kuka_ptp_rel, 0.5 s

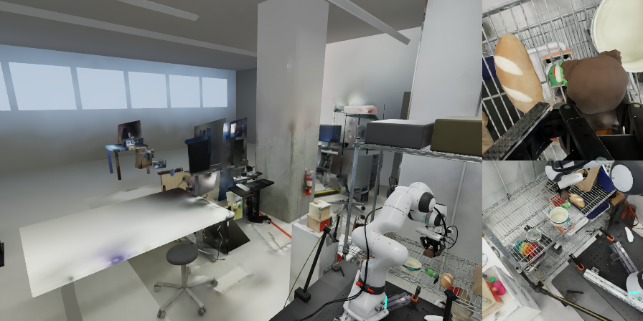R joints -3 41 -3 -92 -1 130 7, 673 -74 112, -7 -3 -100, 22 98 -4, 37. Camera -1171 -425 1085, 59 77 -24, 79 -61 0

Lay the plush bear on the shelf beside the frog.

PTP_REL {A1 1.07, A2 18.73, A3 0.40, A4 20.90, A5 0.03, A6 -0.55, A7 2.89}
GRIP(0.0)
